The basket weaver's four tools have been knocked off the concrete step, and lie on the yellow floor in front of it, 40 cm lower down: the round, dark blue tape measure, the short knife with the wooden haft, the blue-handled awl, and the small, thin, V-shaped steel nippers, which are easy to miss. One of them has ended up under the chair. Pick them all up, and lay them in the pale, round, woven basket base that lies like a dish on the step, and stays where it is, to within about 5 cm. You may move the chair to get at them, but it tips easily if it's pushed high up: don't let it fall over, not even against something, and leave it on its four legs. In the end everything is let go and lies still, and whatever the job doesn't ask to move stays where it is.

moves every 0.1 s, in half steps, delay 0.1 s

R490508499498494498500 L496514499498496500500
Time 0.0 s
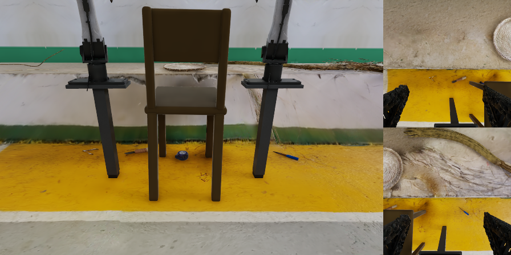C523 R581467531498586551600500504094 L400468526499588548600500501094

R478518499495490497500 L494526497498494498500
R447544497491474493500 L482566490495484497500
R421566497488462488500 L474590486497476494500
R398584496488450484500 L463616479499464496500
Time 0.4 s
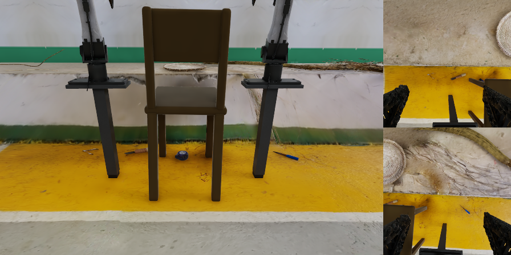C523 R573474530493590543599501515094 L400480525501591540600497504094

R386588496489444479500 L453624482504458497500
R385590498493440479477 L448634487506454497500
R383592500495438478477 L442636492508452499500
R383600504493438479460 L441636496510452501485
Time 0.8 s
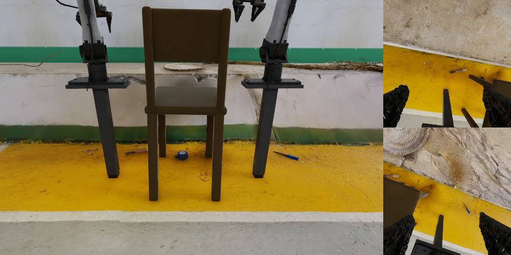C523 R553490527488594531587496548072 L395507518497595532597494525094

R379610505491438477469 L441636496510452503485
R381614503491440477460 L441634496512452502479
R381614499491442479468 L439636496511450505486
R382614496491442481470 L439644495508450503479
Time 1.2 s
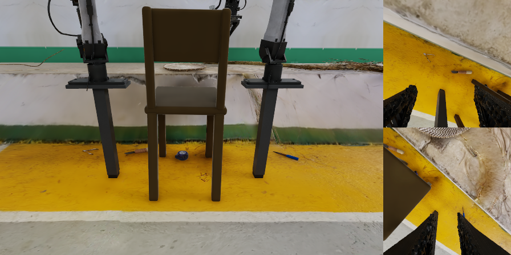C523 R532509525489598518565493576015 L389533512493596528589493546067

R382618494491442481485 L441648494506450503486
R384622492491438481500 L441644494507450505481
R382620490492436483500 L439640500507452507487
R387608498496436486500 L440634504509452509493
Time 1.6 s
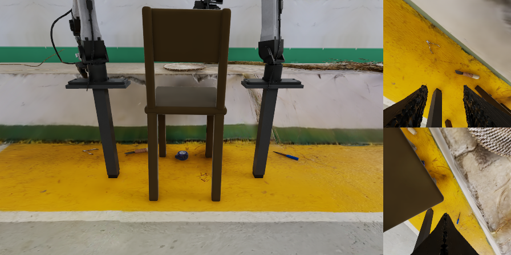C523 R514530521497600506537496593000 L385560505492598518576494565041

R388596506499436490500 L440630506510454511500
R408586507501444494500 L443626508512456512500
R428582506499452496500 L443626508510456515500
R458574504499466496500 L441630510512454514500
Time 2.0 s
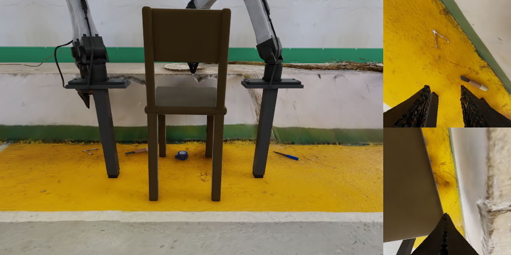C523 R498547521499600503509497600000 L382585500491599511562497579040

R471564506500476498500 L434636519513452518500
R478546505502484500500 L434634521515454520500
R484532502502488500500 L441632514513456518500
R490520499502492498500 L452616505510460515500
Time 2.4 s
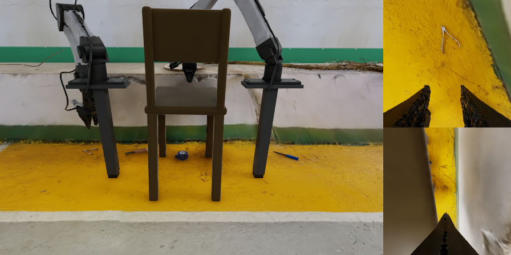C523 R495554522498600504501496600000 L377610500485598510546498589040

R495514497499494496500 L462604499508464513500
R501514494497496494500 L469582498506472511500
R503514494497496494500 L481568491503480508500
R503512494497496494500 L484548490501484504500
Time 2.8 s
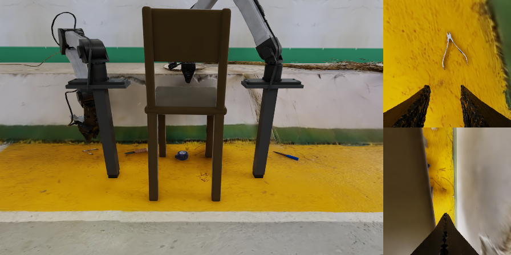C523 R494555522497600505501495600000 L373625501479597512535496594040

R503512494497496492500 L486534490501488504500
R503510494497496494500 L490520489498490502500
R501504496 L494512487496492503500
R504498497 L496508484496492501500
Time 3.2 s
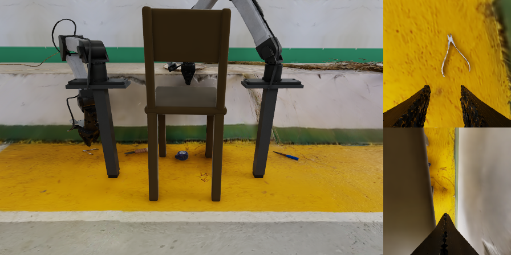C523 R494557522499600504499496600000 L372629502478597514533494594040

R504496497 L496508484496492501500
R504496497 L498508484496494501500
R504498497 L498508484496494501500
R504498497 L498506486496494501500
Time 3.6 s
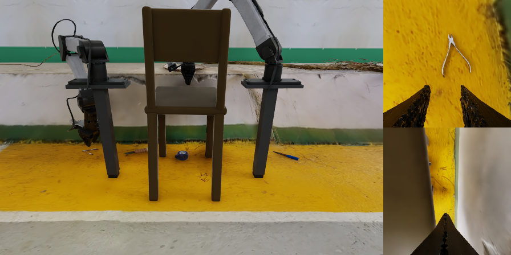C523 R494557522499600504499496600000 L372629501478597513532495595040

L499504490
L499502494
L501502496
L501502496
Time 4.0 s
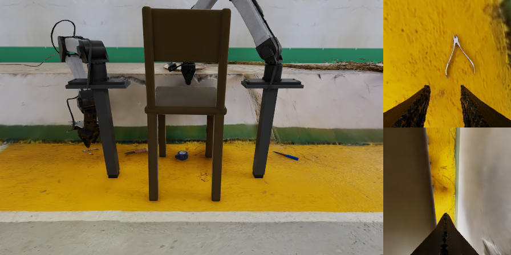C523 R494557521500600503499497600000 L371629500477597511530496595040

L502500498
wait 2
R500510500 L500510502
R500520500 L499520504500498500500
R500534500 L497534505
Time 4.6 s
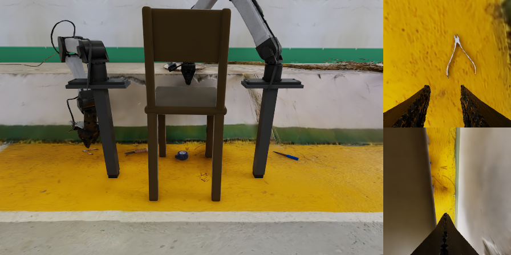C523 R494557521500600503499497600000 L371631500476596512529496595040

R500548500 L498542502498494498500
R500552500 L500542502497494496500
R502550500 L502538500495496497500
R501536492 L507530495495498497500
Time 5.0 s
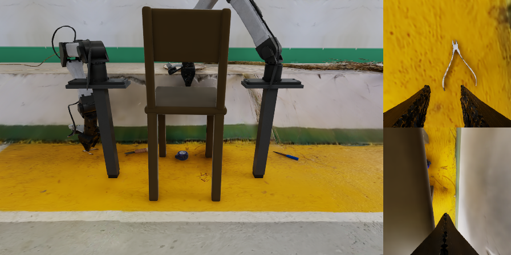C523 R494561521501600503499497600000 L369637503475596513527494596040

R500526488 L509526491495500495500
R499520482 L511522490495500495500
R501518480 L509518493495500497500
R502516473498502500500 L509516493495500497500
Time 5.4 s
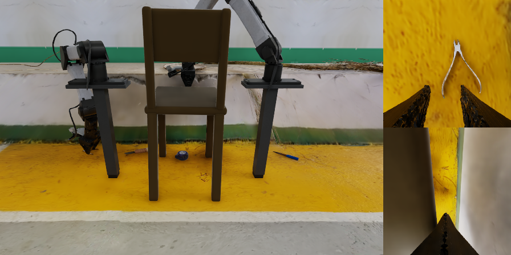C523 R494563519501600503497497600000 L368641503475596513526494596040

R504512471 L509516493495500497500
R504512459492504501500 L509512493495502497500
R506512443486504500500 L511506492495502495500
R509512420478502499500 L511504490495502495500
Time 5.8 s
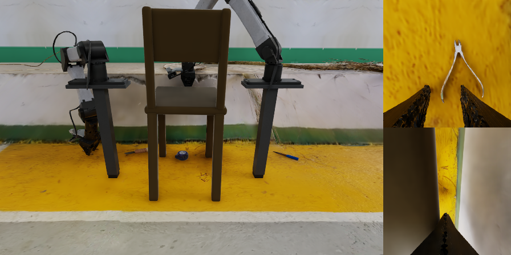C523 R494564519501600506497494600000 L368642503475596512526494596040

R510514398469502498500 L511504492495502497500
R512516369461500497500 L509502495
R514518341451498497500 L507502495
R516520312443498496500 L507502495
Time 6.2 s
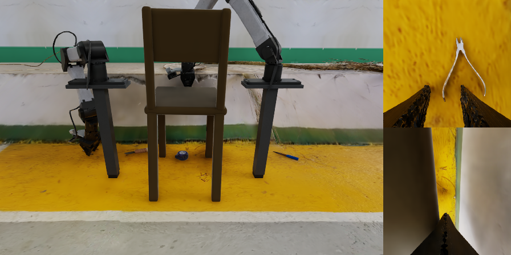C523 R493564517501600508498492600000 L369642502476596511526495597040

R521522293434498493500 L506500497
R525520290436500493500 L504500499
R530516296442500492500
R533508305451502493500
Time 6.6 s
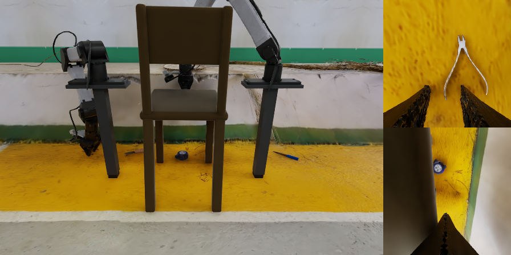C523 R492567500500600497496503600000 L369642502476597511526496597040

R529502318457502494500
R524496339463504495500
R518494358467506497500
R516492385471508498500
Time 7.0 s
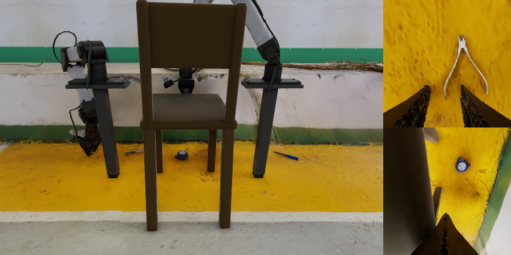C523 R493568482503599490494510599000 L369642501476597511526496597040

R514490401474508500500
R513488421474508500500
R511488432476506501500
R509488438476506501500
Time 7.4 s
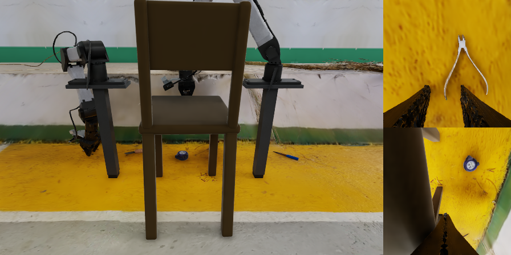C523 R494568478503599490495511599000 L369642501476597511526496597040

R510488440476506501500
R510490440476506501500
R510490442476506501500
R510488440476506501500
R510488440476506501500
R510490440476506501500 L500502500
R510490442476506501500 L500504500
R510488440476506501500 L500506500500500500460
R510488440476506501500 L500506500500500500460
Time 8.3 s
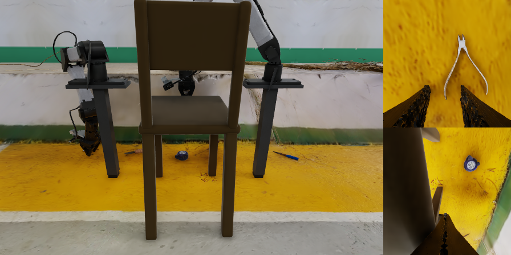C523 R494568477503599490495511599000 L370643501476597510526496597017

R510490442476506501500 L498506502500500500483
R510488442476506501500 L496506503
R510488440476504501500 L496506503
R510488442476506501500 L496506503
R510490442476506501500 L497506505
R510488440476504501500 L498506502
R510488440476504501500 L500506500
R510488442476506501500 L500506500
R510490440476506501500 L500506500
R510490442476504501500 L500504500
R510488440476504501500 L500504500
R510488442476504501500 L500504500
R510488442476504501500 L500504500
R504494485488502502500 L502490500
R496500529500498500500 L502476500
R493498551496490503500 L508436501
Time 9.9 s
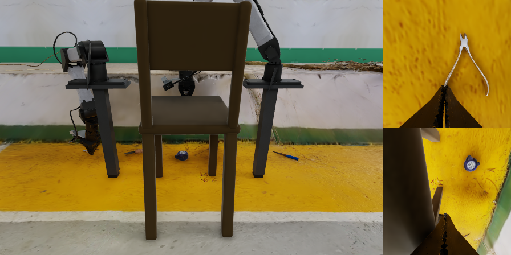C523 R494568477503599490494511599000 L370643501476597510526496597004

R490498572493482507500 L518396499500502498497
R493512582491472509500 L526350512502506500497
R500524573489462510500 L519330534509506505497
R498558555489452510525 L531324536509508507497
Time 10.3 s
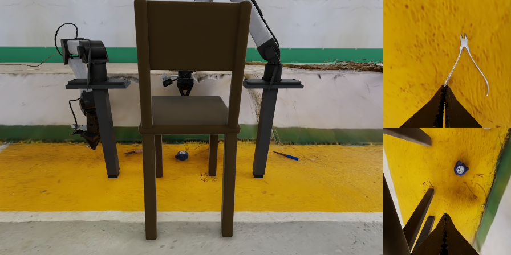C523 R491569491500599490485510598000 L378625497481598506531500595004

R492584546491448511525 L548330524506506503497
R486628530492442515540 L562338513504506501497
R479656525495438523540 L570344508500506500497
R473664508498436529540 L576354506500506500497
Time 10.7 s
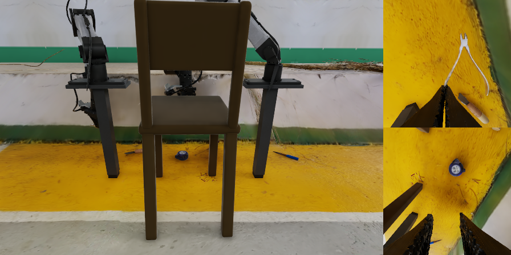C523 R493587497504599486460514591056 L388599500481598510540498592004

R465658497502434532539 L577362503498504500497
R459636494501436538525 L579376491494502501497
R453620498500438540510 L580384477490500501497
R456604502494442541500 L578390467488498502497
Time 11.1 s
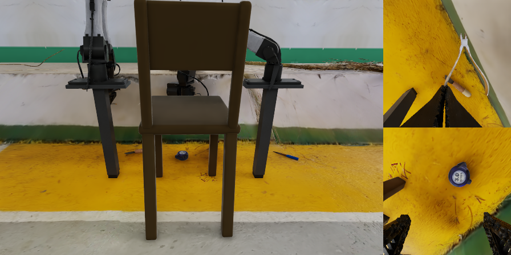C523 R494611496500599486434511574094 L402576508481596518550493586004

R461596508489444540500 L577394457486498502497
R468582504489458534500 L578388467486498504497
R478572503489472526500 L581378485489500506497
R485550496491484519500 L583370504493502507497
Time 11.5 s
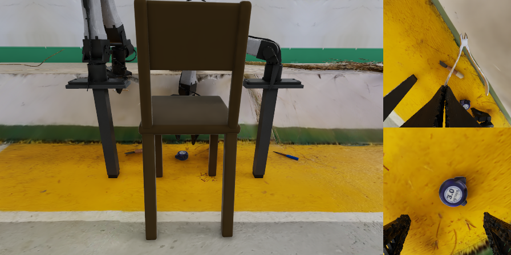C523 R491626497492598482418504557094 L418559508483597519558494581004

R485536492492490515500 L582366509493502509497
R489518491492496513500 L580376523493504509497
R489510493493498511500 L580380537495506509497
R493506493493500509500 L580402564497508508497
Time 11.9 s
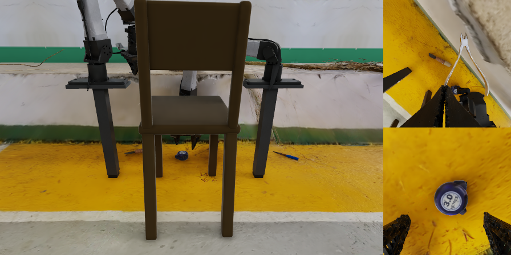C523 R490630497490598481415501553094 L437538516485596522565493576004

R495506493493500507500 L580424580495512509497
R495506493493500507500 L579448600497514508497
R495506493493500507500 L581458614499518506497
R499506492493502507500 L582466622503526504497
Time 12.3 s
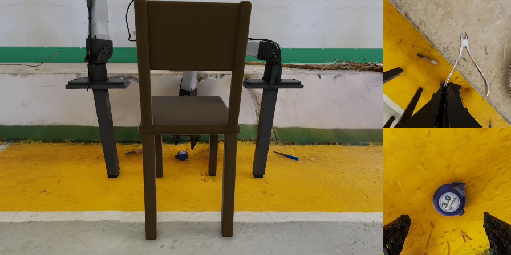C523 R489630496488597480415500553094 L453530534485596522570495571004

R499504496495502505500 L583470628504530501497
L578472620506532499497
L575474615506534497497
L564482598506532497497
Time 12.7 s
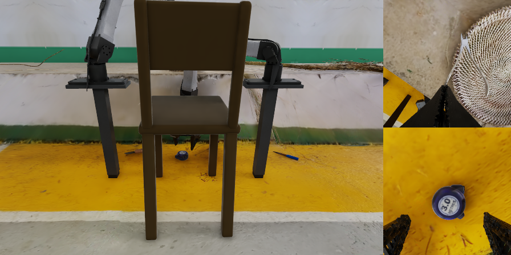C523 R488630496486597478415499553094 L468528556489595528579492561004

R504502497 L558488585503530495497
R504502497 L545498564501524496497
R506502497 L536504552499520496497
R506502497 L521506533499514496497
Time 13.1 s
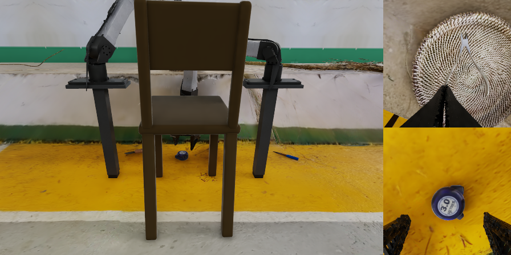C523 R488630496485596478415499553094 L477530568493594532585489551004

R504502497 L514502524499508496497
R504500497 L506494515499506494497
R504500499 L504488514501504494497
R504500499 L501486510501504494497
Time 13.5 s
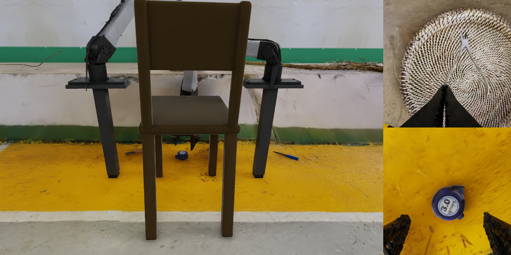C523 R488630496485596478415499553094 L479532570493595531587491548004

R504500499 L501484510501502494497
R504500499 L501484510501502494497
R504500499 L501484510501502494497
R504500499 L501486510
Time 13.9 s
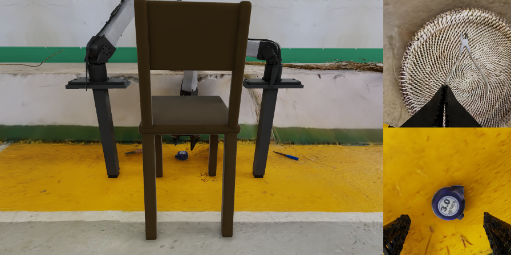C523 R488630496485596478415499553094 L479532570494595531587490548004

R504500499 L501488508
L501492504
L502496500
hold
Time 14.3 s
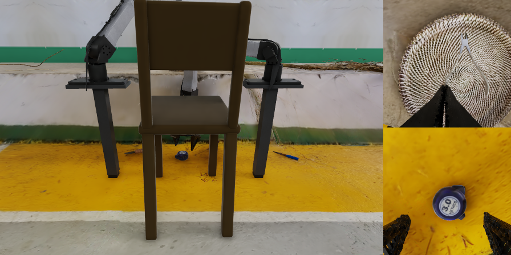C523 R489630496486596478415500553094 L479530571496595532587488547004

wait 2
R500502502500502500500 L500508500
R498506502500506500500 L500516500
R497514505500512500500 L500532500
R495522509500518500500 L498548498
R489536510502520500500 L498556498
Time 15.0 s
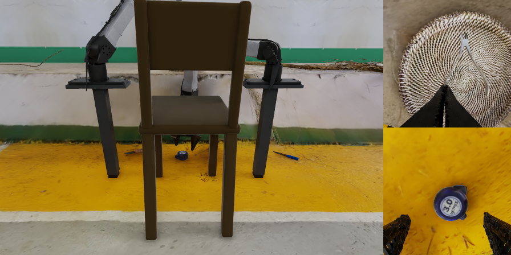C523 R490632495487596477416501555094 L478532570495595531587489547004

R480544513502518502500 L502552502
R470546514505514505500 L503544506
R470544514505510505500 L503540506
R473534512505508505500 L503536504
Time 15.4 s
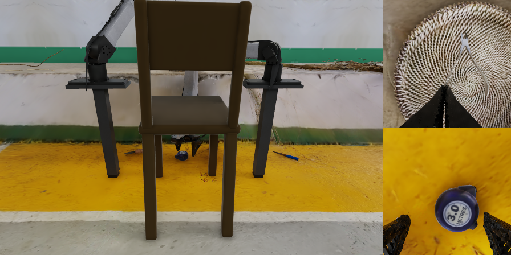C523 R491640495486596478420502559094 L478537570495595531587489547004

R475526512505508503500 L500534502
R475516512505506503500 L500530502
R473510512505506503500 L500530500
R477506511505506503500 L498528500
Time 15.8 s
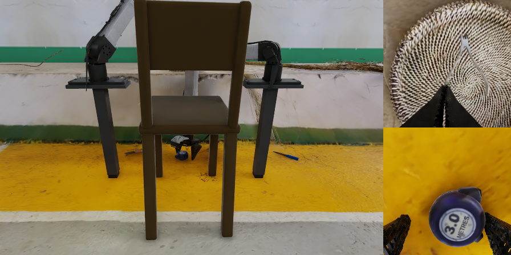C523 R490644495485596478420502560094 L479537571496595532587488547004

R481502509503504504500 L498528500
R483502508 L498526498
R481500509 L498516500
R481500509505504503500 L500506502
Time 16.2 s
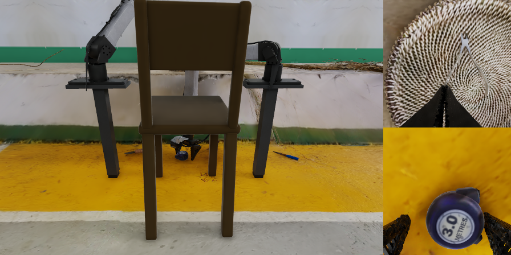C523 R490644495485596478421502561094 L478541570495595530587489547004

R481500509505504503500
R483500508
R487500506
R492500503
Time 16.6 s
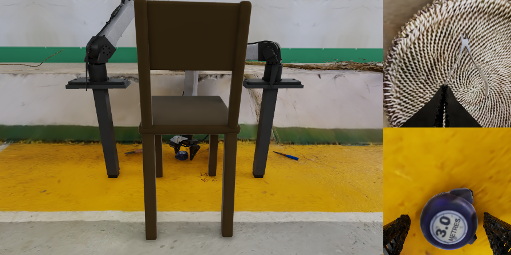C523 R488644496484596479422500562094 L479541571496595531587488547004

hold
hold
hold
hold
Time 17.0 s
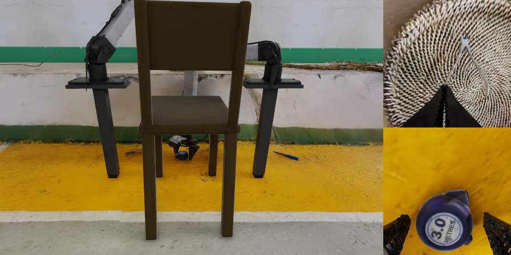C523 R487644496484597480422499562094 L479541571496595531587488547004

hold
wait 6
R502500500498500500460 L498496498500500500523
R502500500498500500460 L498494498500500500523
R502502498498500500460 L498494498500500500516
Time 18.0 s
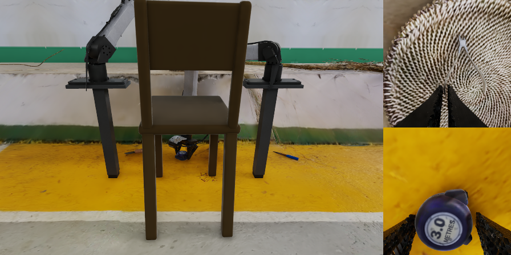C523 R487644496484597480422499562057 L479541571496595531587488547025

R500502500500500500460 L498492498
R500502500500500500460 L498492498
R500502500498500500460 L500492500
L500492500
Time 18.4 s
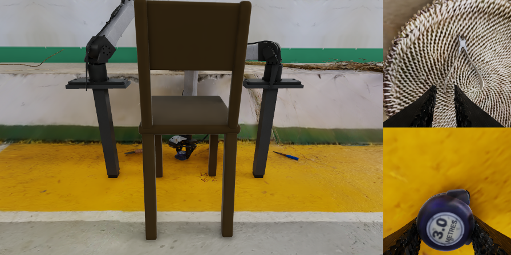C523 R487644496484597480422500562057 L479541571496595531587488547025

L500492500
L500492502
L500492502
L500492502
L500492502
L500492502
L500492502
L500492502
L500492502
L500492502
L500492502
L500492502
L500494502
L500494502
L500494502
L500494502
L500496502
L500496502
L500496500
L502496500
L502496500
L502496500
R500488500 L502482500
R498474502 L502468498
R499436506502502500490 L490440487498506500500
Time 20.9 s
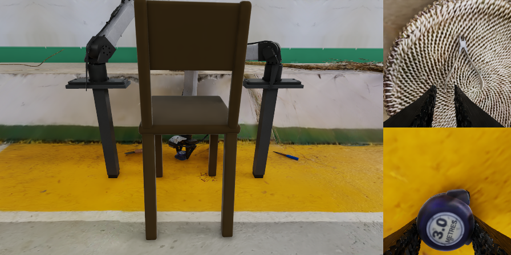C523 R487644496484597480422500562057 L478540571496595531587489547025

R499398508502506498490 L481420476496512501500
R488344514508518497490 L455424456490524503500
R456308532518530499490 L437440440484534504500
R439286543523544503490 L410482406478546505500
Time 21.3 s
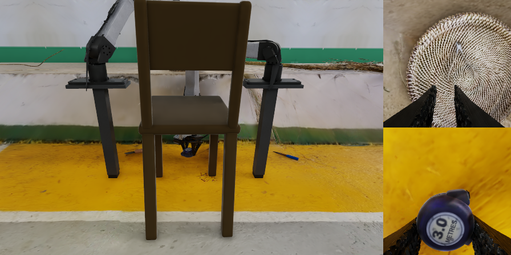C523 R495630493491597479426507567057 L473525568498594533591488540025

R441286541525552503490 L394520380473558508500
R469296537516556500490 L396544365477564505505
R497310535507556495490 L411542373488566500505
R516316540499554494490 L430550375497566496514
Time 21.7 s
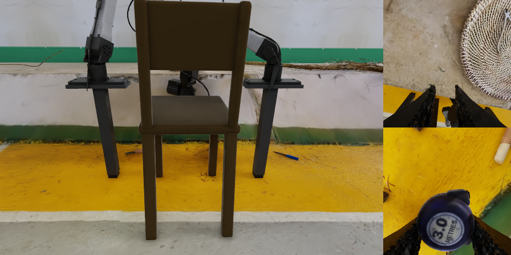C523 R486600499484598492443498582057 L451527546497598519598500518030

R522314543495552497490 L442560377503568495511
R529310550495552497490 L461586382508570497517
R533310548495550497490 L474606387508570499511
R534312542495550497490 L488626399508572501517
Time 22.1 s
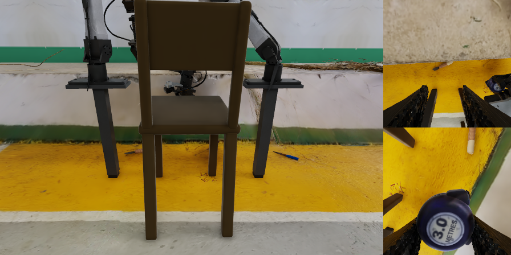C523 R487574507481598494464498593057 L439537522501598519599502486051

R534314542497552496490 L497636409508572503511
R528316559500554498490 L508644428508572503513
R523314576504556499490 L514648443509570505508
R528330599504558499490 L519652465507564505500
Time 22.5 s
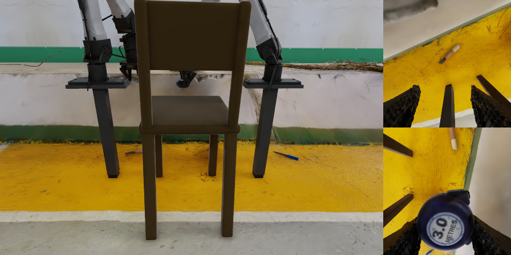C523 R490550516481598497488501599057 L435558506501599516589506455069

R536348614504558499490 L517652475505558507500
R542376629502558500490 L517644494507552505500
R546398639502558500490 L517638504509550505500
R543436635498556500490 L514642512509550505500
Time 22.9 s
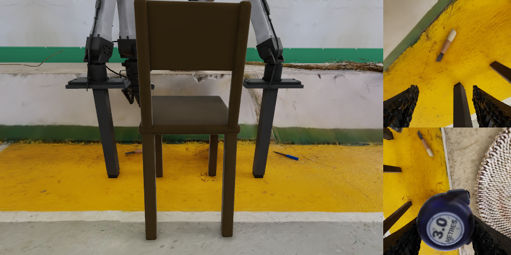C523 R492529539476597506518498598057 L434583499497600509573508433069

R542470623496552499490 L517648524509552507500
R537492602496546499490 L519648534509552505500
R527494591498542500490 L514646528507554507500
R515494575502532502490 L506630515503546508500
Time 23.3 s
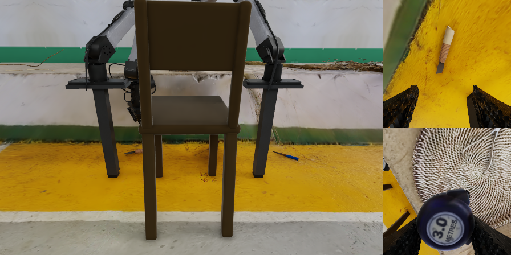C523 R497530558478597509541501591057 L437607504496599511555512417069

R507496564504526501490 L496620501499540508500
R504498542504518501490 L490598487497530506500
R502496528504512499490 L484584476495522507500
R503488518506508499490 L479562463493514505500
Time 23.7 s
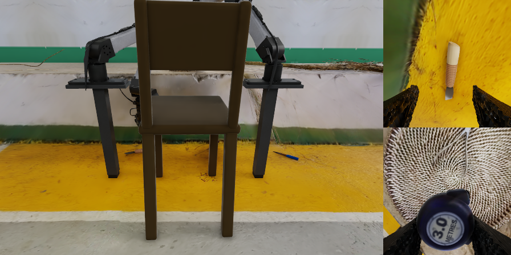C523 R497533565479597510549502587057 L439623510496599516541516410069

R503478518508506501490 L476548459491508505500
R504474516508506501490 L478532459491504505500
R504474516508504501490 L478524457490502503500
R504474516508504501490 L477520453490502503500
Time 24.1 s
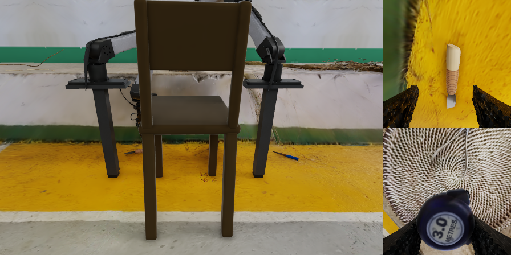C523 R497534565479597509550502587057 L439626511496599516537516409069

R502472516508504501490 L475520449490502503500
R502474516508504501490 L475520451490500503500
R502476512506504501490 L475520451490500503500
R503484506 L477516455490500503500
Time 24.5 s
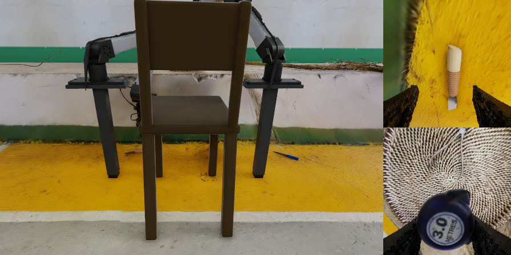C523 R497532567479597512551500586057 L438628509496599515537516408069

R502488502 L485508468492500503500
R500488500 L493502481
R500488500 L498500488
R498488500 L499500490
